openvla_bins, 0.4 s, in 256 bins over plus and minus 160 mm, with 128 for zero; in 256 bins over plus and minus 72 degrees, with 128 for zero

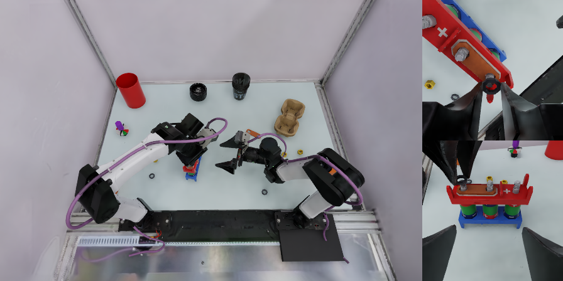R 38 56 916, -98 -15 15, 20 -84 50, 87. L -78 78 896, 29 29 91, 59 69 -41, 24. Camera 969, -2 -51 -86

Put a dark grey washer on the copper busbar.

128 128 128 128 128 128 255 129 130 133 126 127 129 32
